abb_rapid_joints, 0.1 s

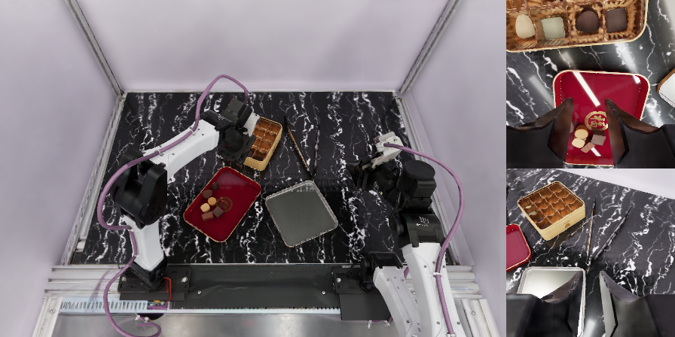R joints -1 32 37 -20 -25 -6, 248 -238 247, 88 41 -25, 43 -90 0, 22. L joints -33 107 87 -46 -2 -5, 349 81 111, 36 -20 -91, -47 -88 0, 37. Camera -186 22 938, 52 0 -86, 1 -100 0
T_ROB_R: MoveAbsJ [-0.7,32.4,36.6,-20.1,-24.8,-6.3], vmax, fine, tool0;
T_ROB_R: g_MoveTo 22.1;
T_ROB_L: MoveAbsJ [-33.5,107.1,86.8,-46.0,-1.6,-5.1], vmax, fine, tool0;
T_ROB_L: g_MoveTo 37.0;

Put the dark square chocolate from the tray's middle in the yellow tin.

T_ROB_R: g_MoveTo 21.7;
T_ROB_L: MoveAbsJ [-35.0,96.8,72.4,-38.6,-1.0,-2.3], vmax, fine, tool0;
T_ROB_L: g_MoveTo 29.8;
